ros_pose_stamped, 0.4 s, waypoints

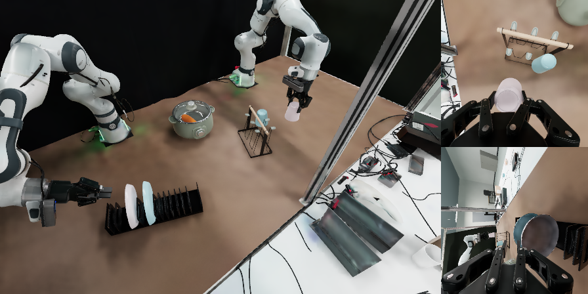R 583 -671 240, 31 85 -43, -13 -41 -90, 27. L 642 281 239, 0 -12 -99, -99 11 -2, 64. Camera 1164 -592 913, -56 41 -72, 59 80 0
right_pose: {position: {x: 0.5835, y: -0.6705, z: 0.2403}, orientation: {x: -0.834, y: 0.143, z: -0.099, w: 0.524}}
right_gripper: {position: 0.0265}
left_pose: {position: {x: 0.6416, y: 0.2805, z: 0.2395}, orientation: {x: 0.666, y: -0.744, z: 0.046, w: 0.039}}
left_gripper: {position: 0.0642}

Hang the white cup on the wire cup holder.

right_pose: {position: {x: 0.5769, y: -0.6676, z: 0.2431}, orientation: {x: -0.836, y: 0.147, z: -0.089, w: 0.520}}
right_gripper: {position: 0.0268}
left_pose: {position: {x: 0.6346, y: 0.1680, z: 0.2587}, orientation: {x: 0.673, y: -0.738, z: 0.038, w: 0.045}}
left_gripper: {position: 0.0240}
